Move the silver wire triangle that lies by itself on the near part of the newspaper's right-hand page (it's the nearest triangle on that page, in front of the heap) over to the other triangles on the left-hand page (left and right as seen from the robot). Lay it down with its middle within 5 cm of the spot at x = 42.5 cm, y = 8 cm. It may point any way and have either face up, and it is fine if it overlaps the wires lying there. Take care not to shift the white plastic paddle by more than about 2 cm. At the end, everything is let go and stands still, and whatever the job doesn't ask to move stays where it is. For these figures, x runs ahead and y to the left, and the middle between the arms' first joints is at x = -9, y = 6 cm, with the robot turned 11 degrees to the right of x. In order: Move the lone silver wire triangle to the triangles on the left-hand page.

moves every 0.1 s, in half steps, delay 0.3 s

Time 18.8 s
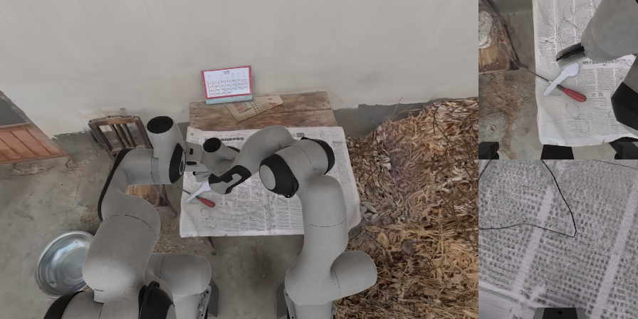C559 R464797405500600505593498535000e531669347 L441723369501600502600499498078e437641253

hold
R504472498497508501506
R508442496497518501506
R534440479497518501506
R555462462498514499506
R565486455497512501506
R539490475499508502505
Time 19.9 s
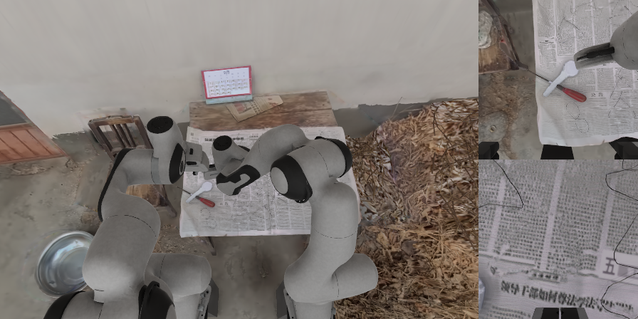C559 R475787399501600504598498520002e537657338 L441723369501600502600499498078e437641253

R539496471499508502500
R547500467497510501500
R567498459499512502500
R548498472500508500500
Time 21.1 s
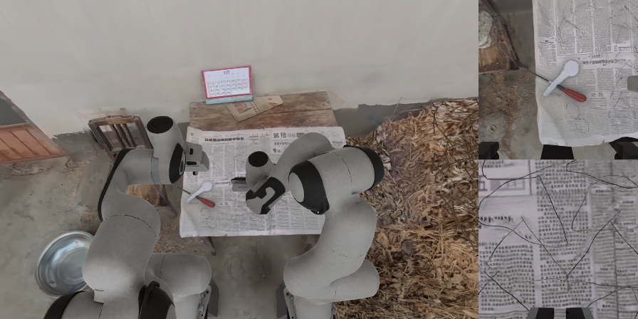C559 R507788381501600501600499497007e547646326 L441723369501600502600499498078e437641253

R525500485500506500506
R525502485498510499506
R530502481497510501500
R523498484499508502500
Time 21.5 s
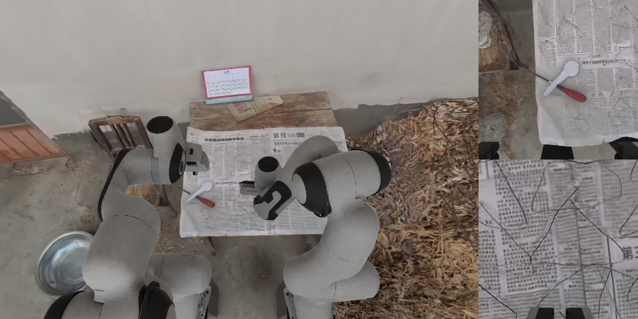C559 R515788376500600501600500490007e549644324 L441723369501600502600499498078e437641253

R518498488
R507498493
R507500493
R513500492
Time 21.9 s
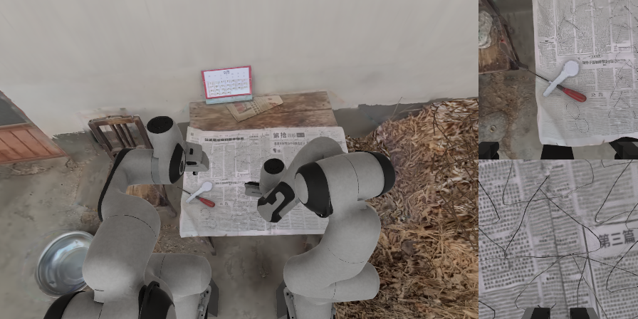C559 R519789373500600499599500483012e550644323 L441723369501600502600499498078e437641253

R517500490
R517500490
R512498493
R505498496
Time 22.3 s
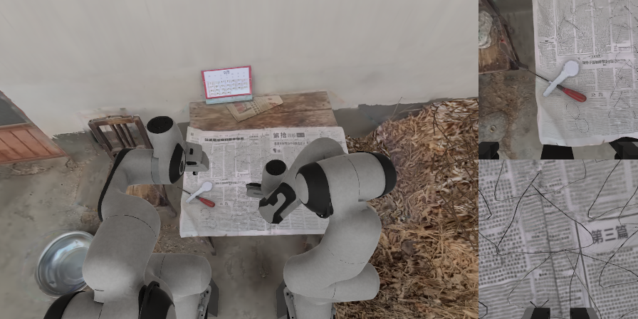C559 R521789372500600499599500483012e550644322 L441723369501600502600499498078e437641253

R504498498
hold
hold
hold
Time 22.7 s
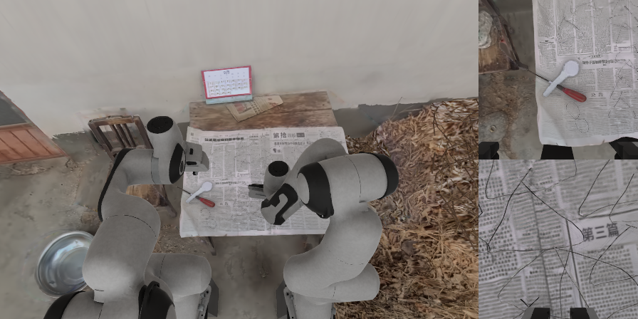C559 R523789371500600499599500483012e551643322 L441723369501600502600499498078e437641253

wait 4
R498512499
R498524496501500503500
R497532498
R497530501501498503500
R498518503
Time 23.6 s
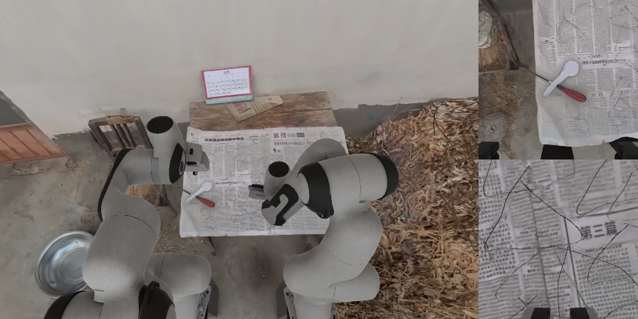C559 R523789371500600499599500483012e551643322 L441723369501600502600499498078e437641253

R497514501
R499512502
R501512503
R499510502
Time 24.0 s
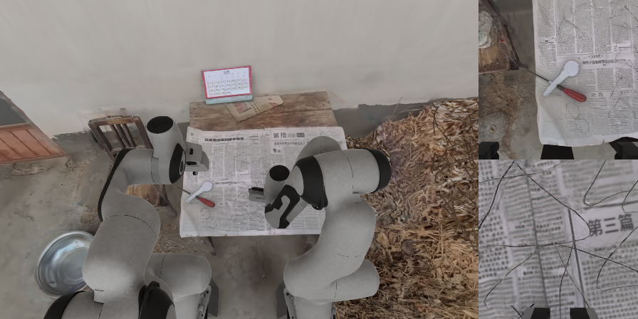C559 R523795370498600500599502484012e550647328 L441723369501600502600499498078e437641253

R499506502
R499506502
R499508502
R499508502
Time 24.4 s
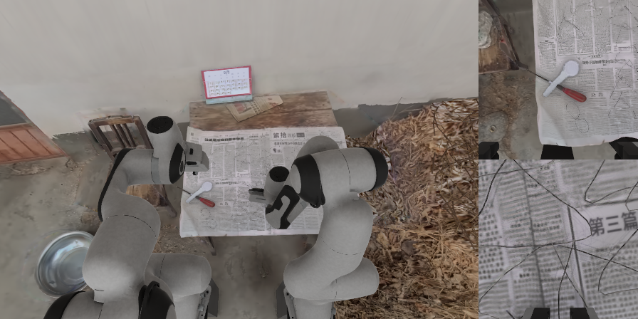C559 R523796370498600500599502484012e549648329 L441723369501600502600499498078e437641253

R499508502
R501504503
hold
R499502502500500500495
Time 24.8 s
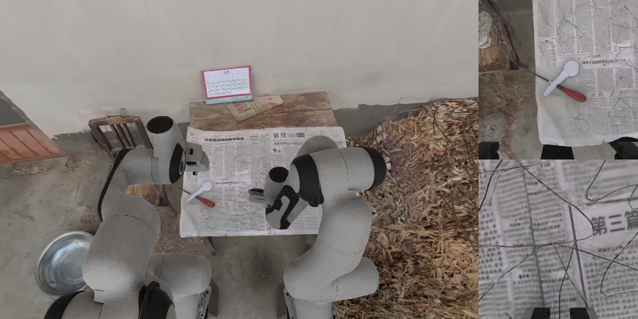C559 R523797370498600500599502484012e549648330 L441723369501600502600499498078e437641253

R499504502500500500495
R500504500500500500495
hold
hold
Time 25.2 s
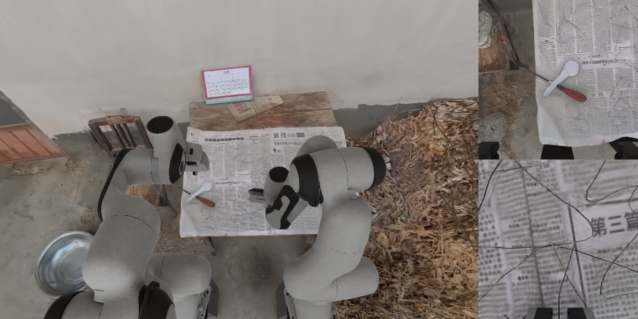C559 R523797370498600500599502484006e548649330 L441723369501600502600499498078e437641253

hold
hold
hold
R500490500
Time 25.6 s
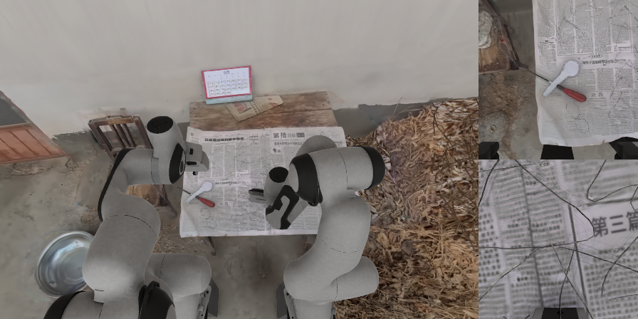C559 R523798370498600500599502484001e548649330 L441723369501600502600499498078e437641253

R500480500
R501462498
R502452497
R502468497
R502490497
R499506497
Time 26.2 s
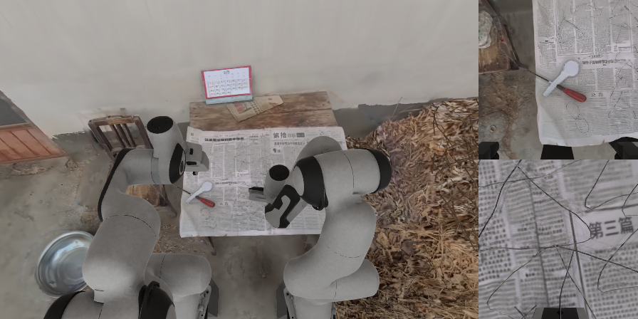C559 R523793370498600500599502484001e550646327 L441723369501600502600499498078e437641253

hold
hold
hold
hold
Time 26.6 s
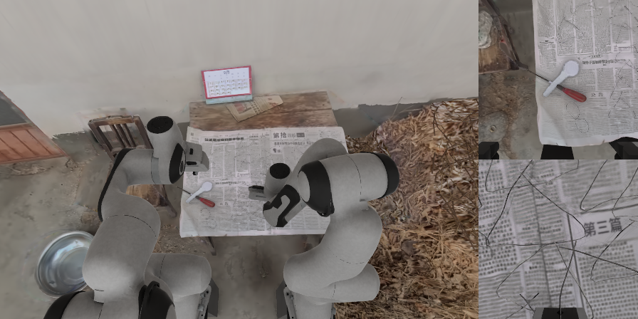C559 R523790370498600500599501484001e552644323 L441723369501600502600499498078e437641253

R483494510499494502500
R468488522499486502500
R451484532498484499500
R446484536498486499500
R458490527498490499500
R458494527500490500500
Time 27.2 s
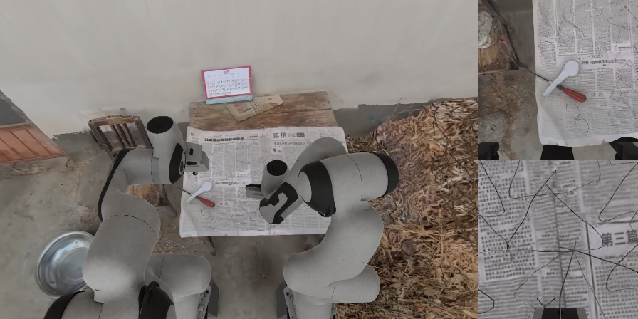C559 R519788373498600500600502491001e552644323 L441723369501600502600499498078e437641253

R450496531500488500500
R447494532500490500500
R450496534498490499500
R449498535498488499500
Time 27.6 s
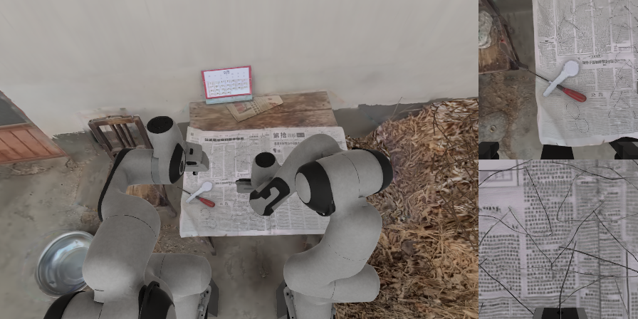C559 R510786378498600500600502499001e550645324 L441723369501600502600499498078e437641253

R449500533498488499500
R449500533500488500500
R450500534500488500500
R451500532498490499500
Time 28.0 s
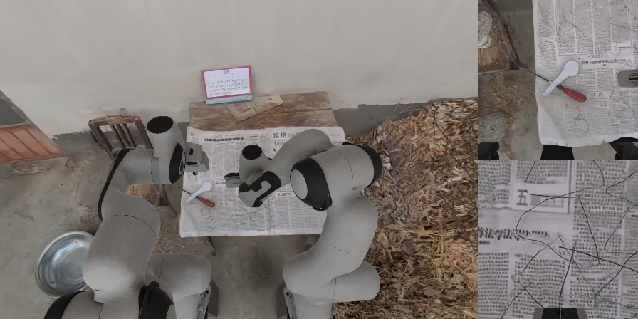C559 R499785386498600499600502508001e548648329 L441723369501600502600499498078e437641253

R447502534499490497500
R446502536501488498500
R451504532500488500500
R452508535498488499500
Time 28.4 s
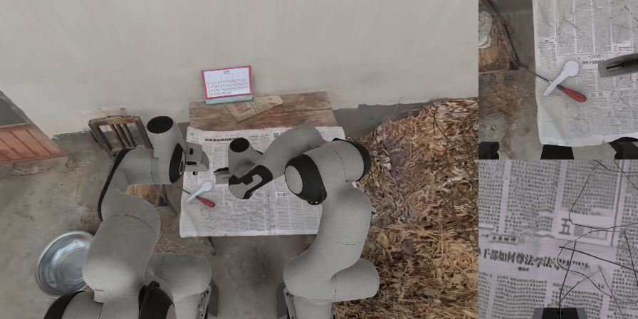C559 R487785393498600499598502517001e545653336 L441723369501600502600499498078e437641253

R449510535500486500500
R454508529501490498500
R465516522501490498500
R475520519501490498500
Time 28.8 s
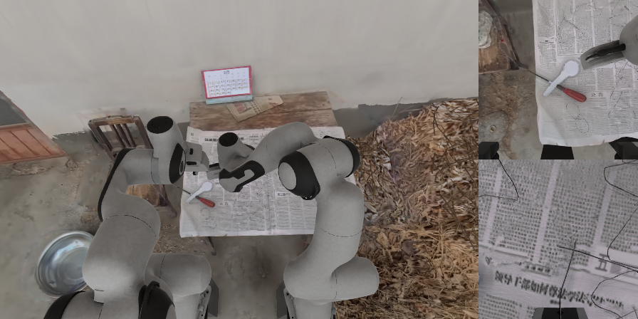C559 R476787400498600499596502526001e542659341 L441723369501600502600499498078e437641253

R472522520500490500500
R481522514498494499500
R492518509
R494516505
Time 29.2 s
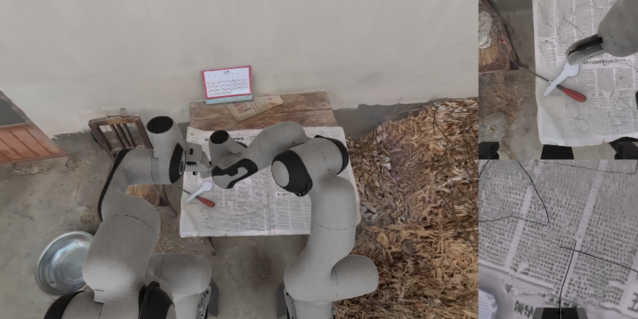C559 R469790405498600499594502534001e538665346 L441723369501600502600499498078e437641253

R492514504
R492508504
R496510502
R496512502
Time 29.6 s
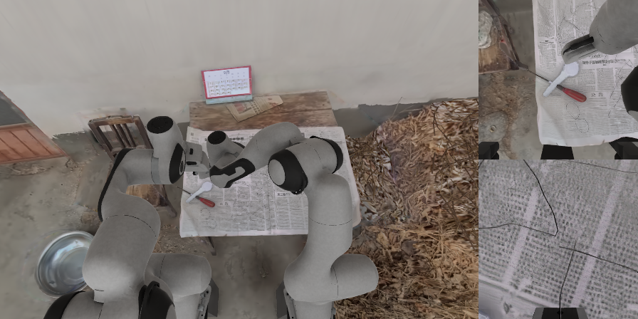C559 R467794406499600498593502536001e536669348 L441723369501600502600499498078e437641253

R495514504
R495508504
R496502502
hold
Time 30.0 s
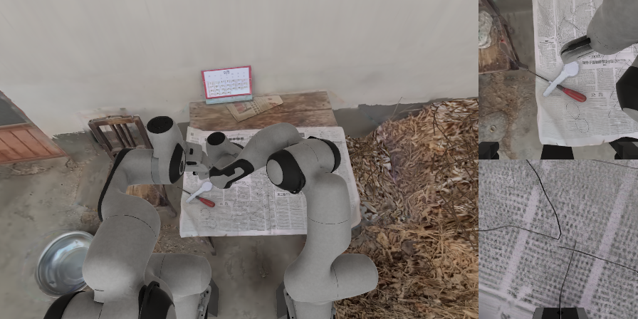C559 R466797407499600498593502536001e535671349 L441723369501600502600499498078e437641253

hold
hold
hold
hold
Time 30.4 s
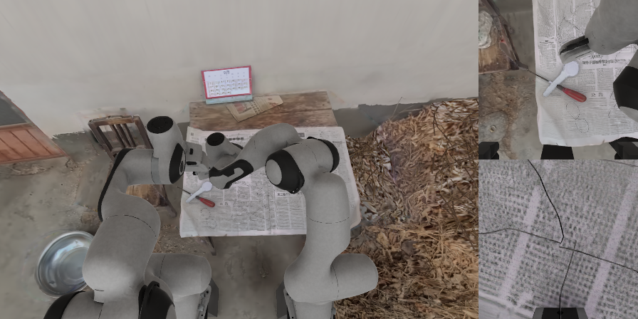C559 R466798407499600498593502536001e535672350 L441723369501600502600499498078e437641253

R500500500500500500518
R500500500500500500518
R500500500500500500510
hold
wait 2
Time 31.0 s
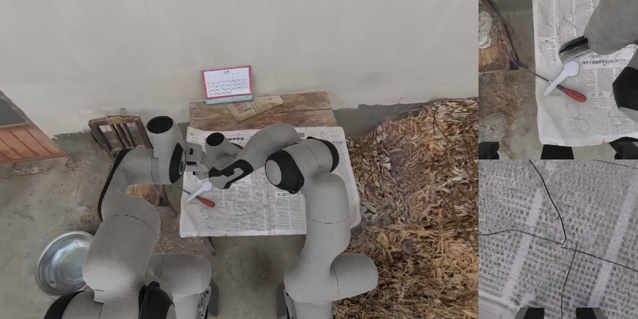C559 R465797407499600498593502536020e535672350 L441723369501600502600499498078e437641253

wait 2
R500488500
R500476500
R503444499500500500536
R503422499500500500536
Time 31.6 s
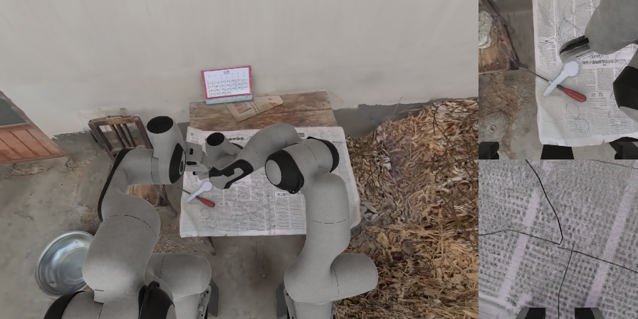C559 R466797407499600498593502535018e535672350 L441723369501600502600499498078e437641253

R502412497500500500540
R502418497498500499525
R504456498497500501513
R503488499
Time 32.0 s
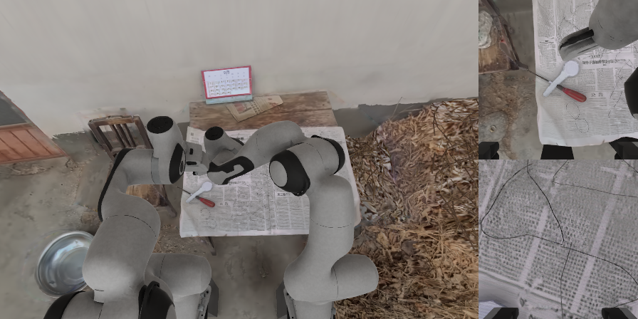C559 R465788407499600499593502536053e537666346 L441723369501600502600499498078e437641253

R503508499
R500504500
R501498503
hold
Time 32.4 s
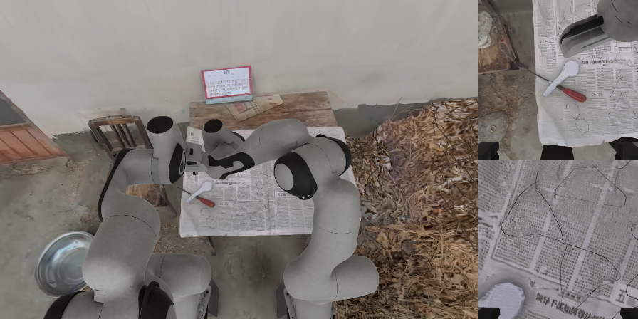C559 R466777407499600498593502536077e539660342 L441723369501600502600499498078e437641253

hold
hold
hold
hold
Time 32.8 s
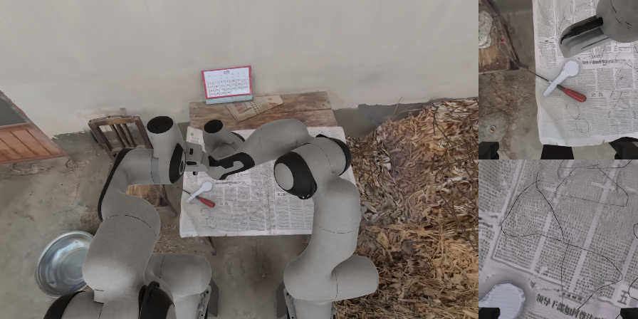C559 R465778407499600498593502536077e539661342 L441723369501600502600499498078e437641253

hold
hold
hold
hold
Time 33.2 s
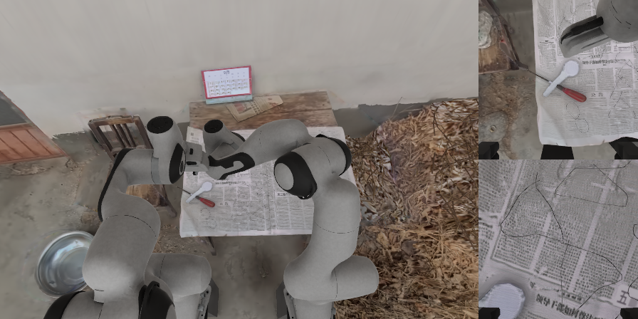C559 R466777407499600498593502536077e539661342 L441723369501600502600499498078e437641253

hold
hold
hold
hold
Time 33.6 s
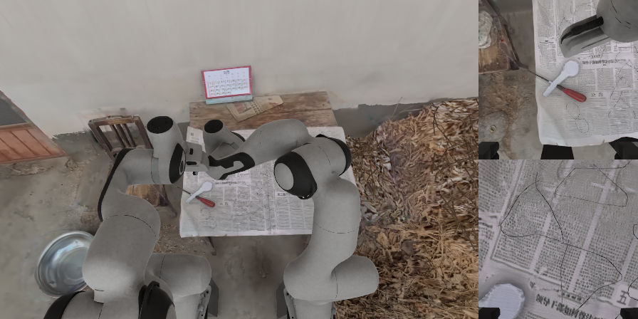C559 R466777407499600498593502536077e539661342 L441723369501600502600499498078e437641253

done
